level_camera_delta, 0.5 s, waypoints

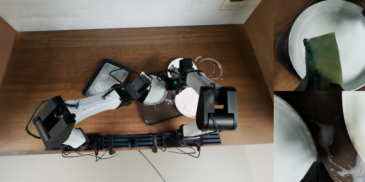R 168 812 341, -34 92 19, 94 32 14, 3. L 20 748 296, 30 83 47, 84 1 -54, 18. Camera 843, -1 93 36, 100 1 0

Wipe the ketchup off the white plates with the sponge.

R500500500500500500497 L469481455501520498494
